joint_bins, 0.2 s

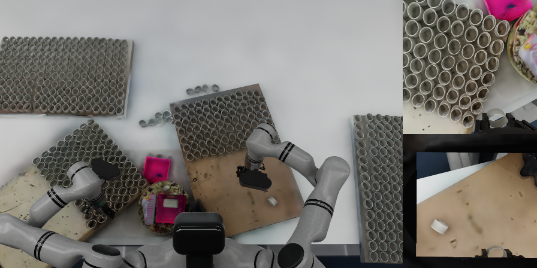R joints 60 81 -131 -80 -97 -88 65, 311 -169 98, -11 3 -99, 27 96 0, 34. L joints -23 -59 110 117 99 99 -201, 183 333 132, -14 8 -99, -51 -86 0, 34. Camera -16 -12 1341, 38 1 -93, -1 -100 -1

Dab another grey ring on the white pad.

147 138 130 123 132 120 157 105 166 145 109 114 130 115 181 110
